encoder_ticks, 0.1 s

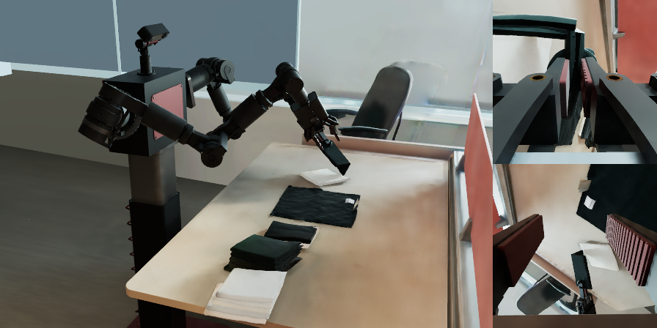R joints -24 97 107 -73 21 99 95, 612 77 309, 32 55 -77, -81 -26 -52, 58. L joints 80 79 -145 -93 -72 84 -32, 513 559 148, 68 -60 -42, 31 -29 91, 9. Camera 936 -1677 868, -32 88 -34, 94 34 0
1775,3153,3271,1213,2283,3179,3126,58,2962,2952,396,987,1233,3002,1684,9

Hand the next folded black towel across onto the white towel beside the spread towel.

1775,3153,3271,1213,2283,3179,3126,60,2975,2964,407,981,1234,2989,1682,0
